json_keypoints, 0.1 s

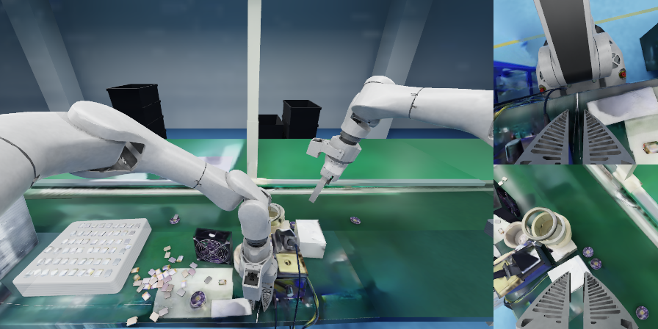R 470 -220 218, 15 22 -96, 82 -57 0, 23. L 213 -11 17, -10 -5 -99, 20 98 -7, 23. Base. Camera -123 27 652, 89 0 -46, 0 -100 0
{"right": {"points": [451.7, -246.3, 333.5, 452.0, -207.9, 217.7, 487.6, -232.8, 217.7]}, "left": {"points": [225.1, -4.6, 136.0, 216.8, 10.0, 15.3, 208.5, -31.7, 18.4]}, "base": [0.0, 0.0, 0.000]}

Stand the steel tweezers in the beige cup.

{"right": {"points": [451.4, -246.6, 333.5, 451.8, -208.1, 217.8, 487.4, -232.9, 217.8]}, "left": {"points": [223.8, -5.3, 135.1, 215.7, 6.7, 14.6, 208.3, -29.8, 17.2]}, "base": [-0.1, 0.2, 0.000]}
